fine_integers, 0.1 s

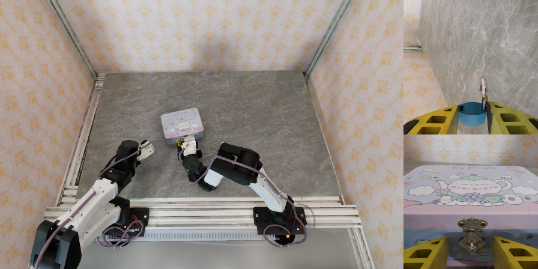R 317 68 46, 96 25 -12, 25 -97 1, 34. L 260 294 89, 78 20 -59, -49 -38 -78, 23. Camera -169 3 955, 49 -1 -87, -1 -100 0
31685,6760,4604,-22159,-2930,-19724,3444,25993,29374,8885,-20130,11993,-8375,2319

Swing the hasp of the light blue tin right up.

31882,6677,4720,-22159,-2947,-19767,3464,25994,29374,8886,-20136,12009,-8397,1168
